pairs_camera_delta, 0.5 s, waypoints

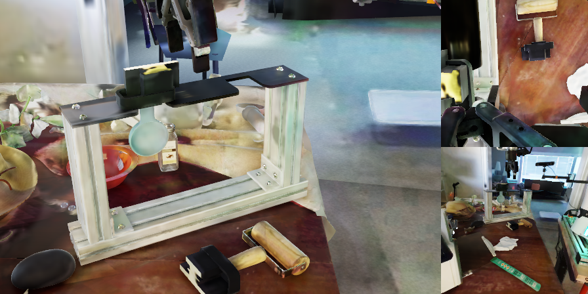R -44 -118 725, 8 85 52, 43 44 -79, 88. Camera 610, 0 -88 -48

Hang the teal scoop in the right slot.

position x=-58 y=-33 z=+85 rotation rx=-2.7 ry=-2.7 rz=+3.3
